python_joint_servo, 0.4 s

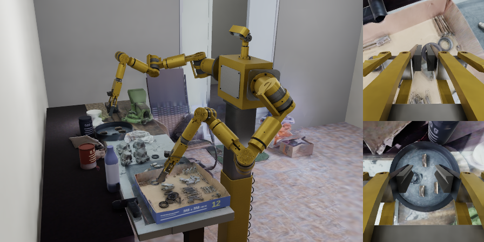R joints -19 46 61 -59 44 101 9, 667 -471 156, 31 0 -95, 1 -100 0, 43. L joints 42 61 -47 -104 -35 97 -40, 553 328 66, 46 -17 -87, -34 -94 0, 8. Camera 936 1678 869, -32 -88 -34, -94 34 0
right.servo_j([-0.337, 0.811, 1.059, -1.025, 0.767, 1.769, 0.163])
right.gripper.move(0.043)
left.servo_j([0.725, 1.072, -0.829, -1.812, -0.615, 1.694, -0.692])
left.gripper.move(0.008)

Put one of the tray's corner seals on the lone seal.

right.gripper.move(0.044)
left.servo_j([0.654, 1.127, -0.802, -1.869, -0.627, 1.803, -0.772])
left.gripper.move(0.002)
